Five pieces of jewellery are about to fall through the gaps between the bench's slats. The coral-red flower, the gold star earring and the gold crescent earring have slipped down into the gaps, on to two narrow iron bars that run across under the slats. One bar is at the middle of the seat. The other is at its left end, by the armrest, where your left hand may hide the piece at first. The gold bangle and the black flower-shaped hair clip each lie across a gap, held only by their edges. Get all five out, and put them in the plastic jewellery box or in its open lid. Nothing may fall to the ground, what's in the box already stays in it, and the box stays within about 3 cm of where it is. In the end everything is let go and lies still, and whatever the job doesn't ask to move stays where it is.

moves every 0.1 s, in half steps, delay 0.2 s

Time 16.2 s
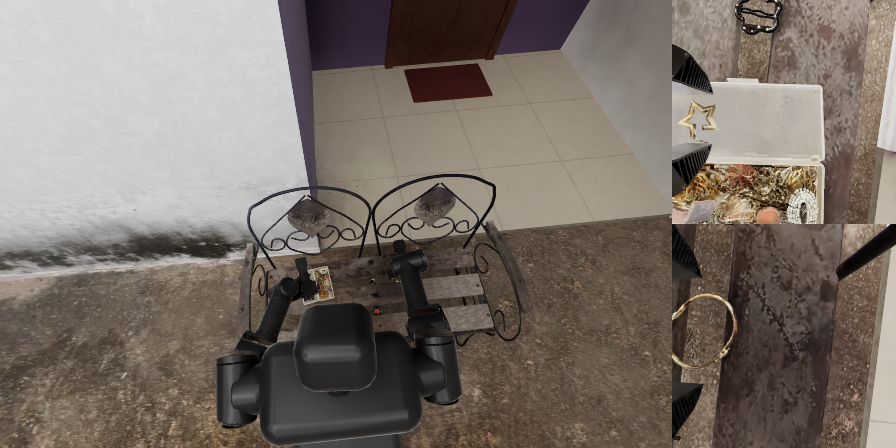C563 R565870364498599512598500521080e563769290 L461866343497599512597500522042e430775269

hold
L492466503
L484432503
L447440514503506508519
L417464516503514518519e445486510
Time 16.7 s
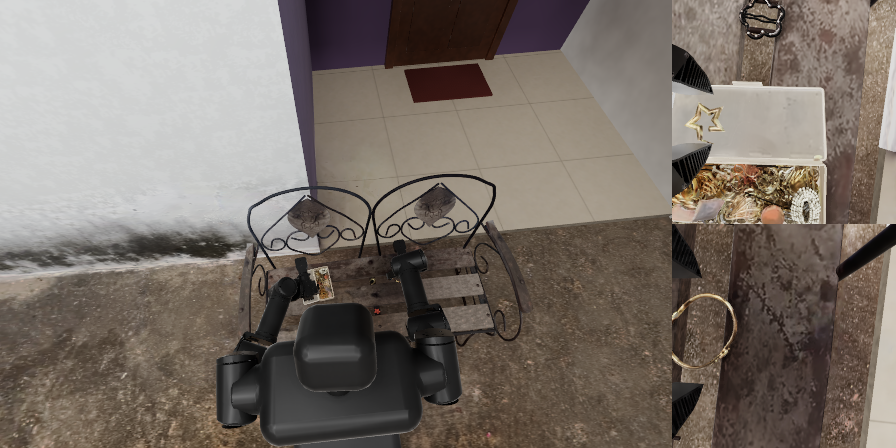C563 R565870364498599512598500521080e563769290 L460862343497599511598501522042e430775268

L399498520504516524515e435480521
L401520523506518524506
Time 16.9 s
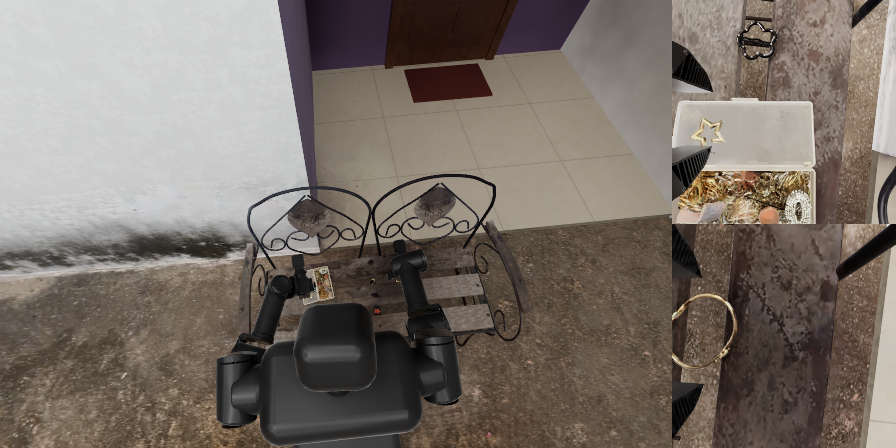C563 R565870364498599512598500521080e563769290 L454857344494599512598504519050e426775268

L421546514503510514500
L437558511500502506500
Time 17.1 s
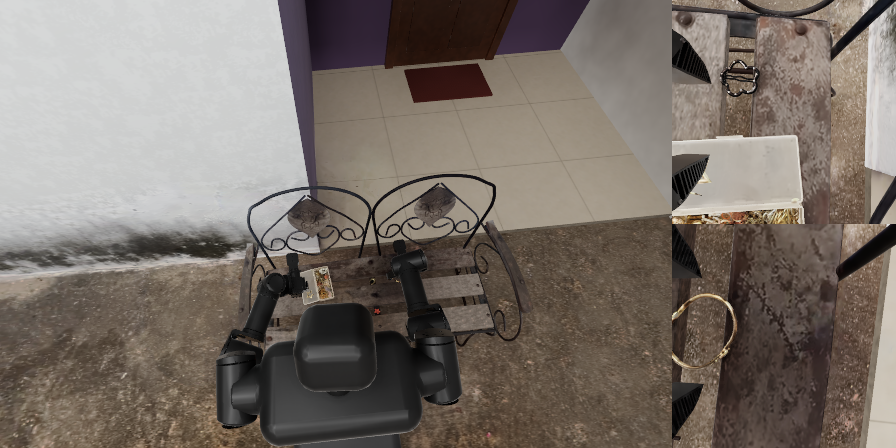C563 R565870364498599512598500521080e563769290 L444858346486598515598512513059e420773270

L466536505
L486510503
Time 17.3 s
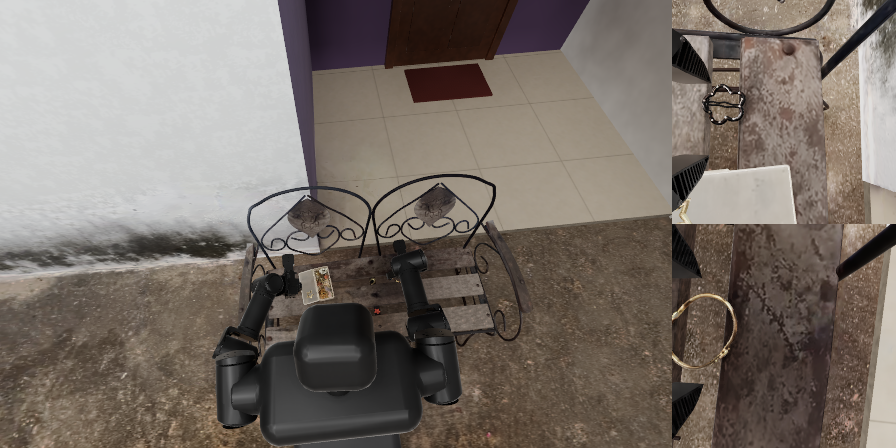C563 R565870364498599512598500521080e563769290 L435865347483597516598515511060e416771272

L500498506
hold
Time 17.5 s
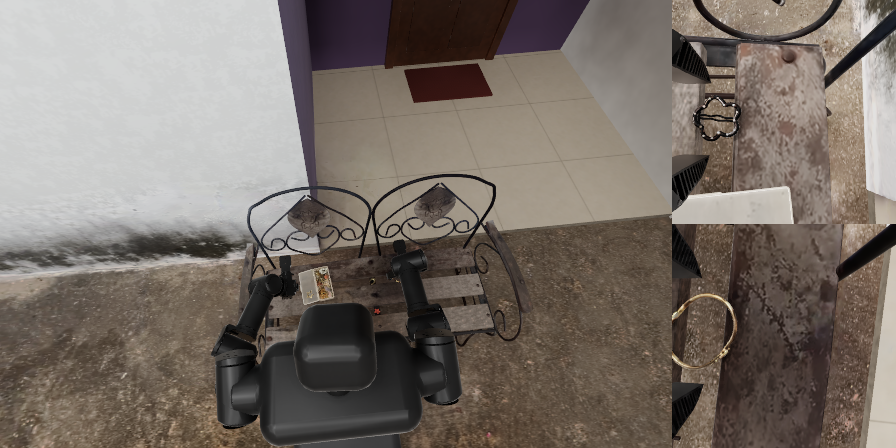C563 R565870364498599512598500521080e563769290 L433866347482597515598516511060e416771273

hold
hold
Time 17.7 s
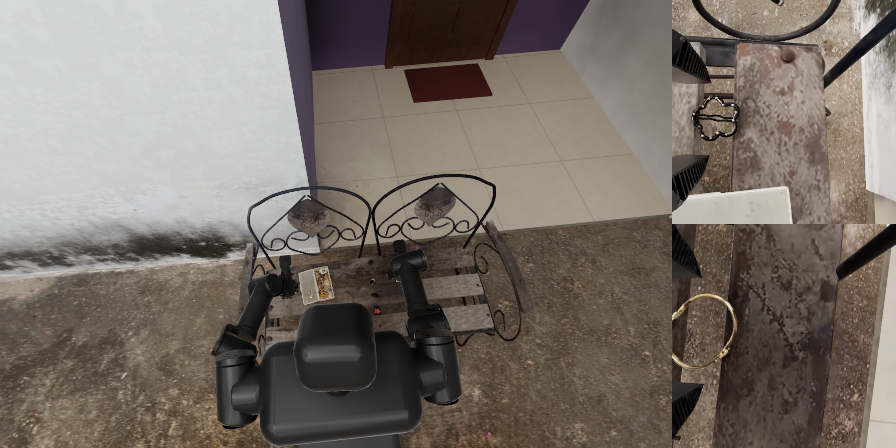C563 R565870364498599512598500521080e563769290 L433866347482597515598516511060e416770273

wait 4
L496516502500502498500
L492532507502502494500
L488538507
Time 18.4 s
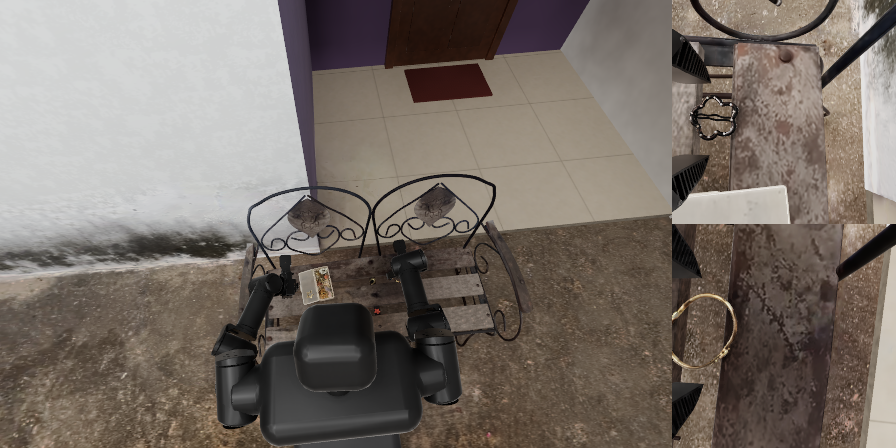C563 R565870364498599512598500521080e563769290 L434866348483597516598515511060e416770273

L486538505
L496522502498500502460
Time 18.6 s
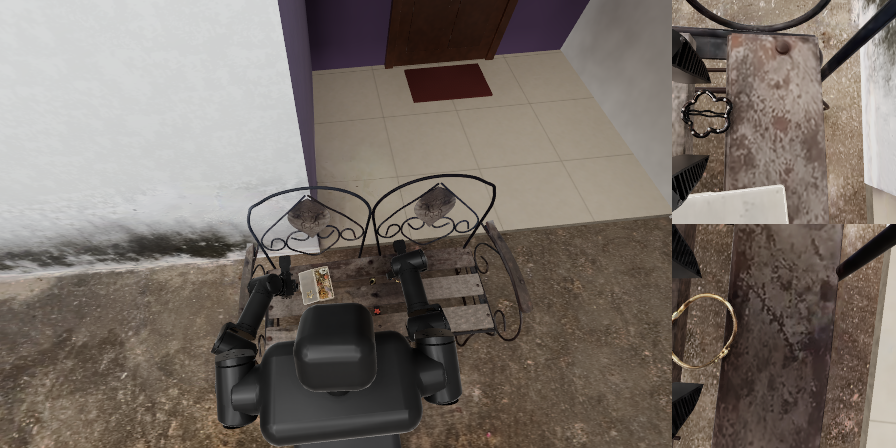C563 R565870364498599512598500521080e563769290 L433870349485598516599513510060e416770275

L500508500498500502460
L500500502500500500460
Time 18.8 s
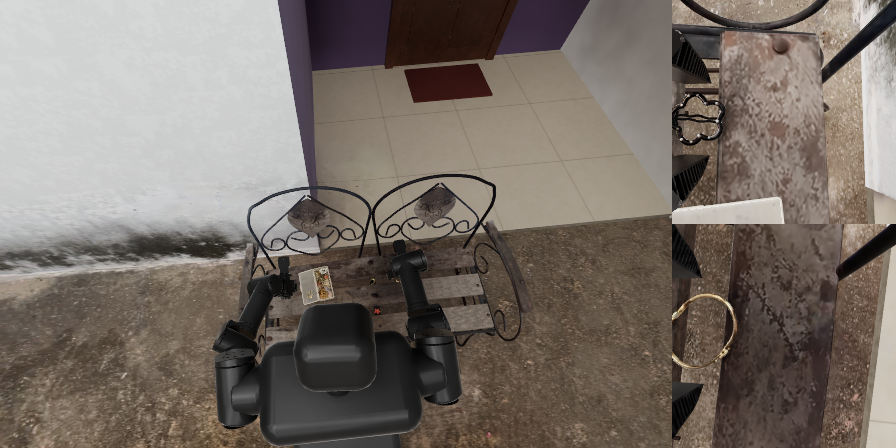C563 R565870364498599512598500521080e563769290 L432874349485598516599514510053e417769276

L498500500500500500460
L498500500500500500460
